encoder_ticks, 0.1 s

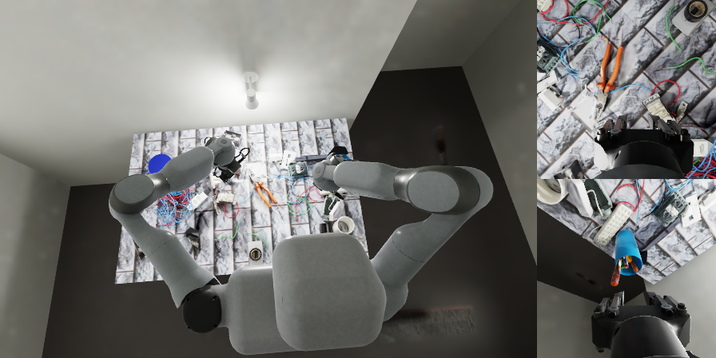R joints 85 71 -130 123 23 -33 -43, 479 -274 315, 47 -41 -79, 71 70 6, 39. L joints 139 55 -83 -88 -14 -1 61, 479 177 155, -7 -6 -100, -71 71 0, 39. Camera 53 41 1354, 33 -1 -94, -7 -100 -1
3013,2855,566,3446,2304,1673,1553,39,3624,2673,1109,1047,1883,2031,2738,39

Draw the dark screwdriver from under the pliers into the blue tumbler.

3020,2857,570,3450,2306,1675,1550,40,3624,2673,1109,1047,1883,2031,2738,40
